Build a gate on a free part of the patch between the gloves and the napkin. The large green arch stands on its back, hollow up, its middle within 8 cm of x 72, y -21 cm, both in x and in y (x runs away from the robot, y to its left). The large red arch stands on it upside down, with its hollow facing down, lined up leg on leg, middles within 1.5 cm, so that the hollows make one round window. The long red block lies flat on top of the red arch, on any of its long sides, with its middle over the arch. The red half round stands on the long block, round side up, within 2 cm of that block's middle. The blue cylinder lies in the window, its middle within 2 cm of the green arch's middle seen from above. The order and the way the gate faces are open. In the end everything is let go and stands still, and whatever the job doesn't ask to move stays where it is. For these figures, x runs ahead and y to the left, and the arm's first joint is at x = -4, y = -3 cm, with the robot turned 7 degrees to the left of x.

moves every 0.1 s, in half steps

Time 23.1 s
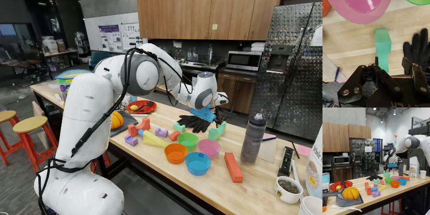C527 R570636445526594522438499578060e472535357

R390464485490540511507
R401486480491536509505
R399496474491538509500
R398500472490540511500
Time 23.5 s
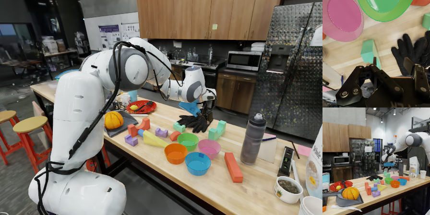C527 R557633448526595516453498588066e465531356

R410498471491536509500
R406494473493536510500
R402494473493540510500
R414494470493536510500
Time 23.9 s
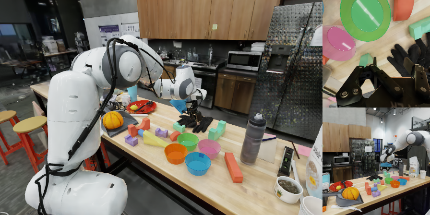C527 R544633449523597510470498595066e461529355

R407494472493538510500
R405494472493540510500
R414494472494536508500
R408492474494538508500
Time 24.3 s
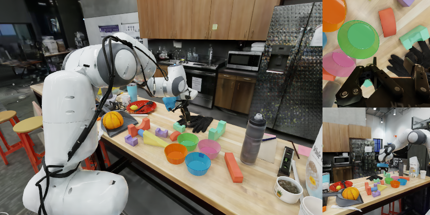C527 R534633450520598505486498599066e458528354

R405492472496540509500
R416492471494536508500
R412494471496536509500
R407494472496540509500
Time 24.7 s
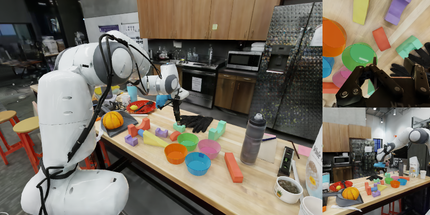C527 R520633450516599501506498600066e455527352

R416494471497536507500
R408494474498538510500
R403494476498540510500
R412494476498536510500
